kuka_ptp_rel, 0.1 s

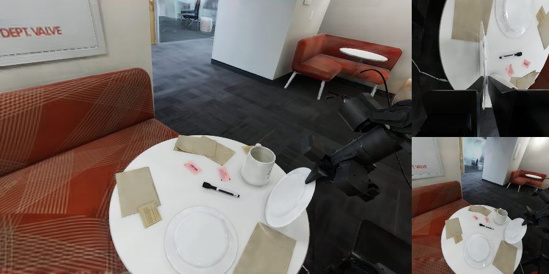R joints -36 87 67 -56 -20 -143, 288 -135 164, 38 14 -91, 86 32 40, 4. Camera 295 318 522, 48 -64 -60, -74 -66 11

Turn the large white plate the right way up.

PTP_REL {A1 0.54, A2 -0.41, A3 1.06, A4 -1.14, A5 0.18, A6 0.58}
GRIP(0.0)
